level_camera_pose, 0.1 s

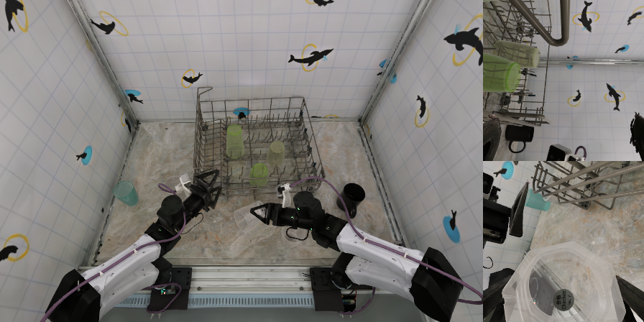R 45 796 350, -85 40 35, 50 81 30, 71. L -93 731 429, 64 2 77, 0 -100 3, 95. Camera 971, -1 82 57, 100 2 0
R511699338415540535550581530071 L477683357564502577500400503095

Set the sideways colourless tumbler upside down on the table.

R511701337419551530559567545065 L476683358563502578500400503096
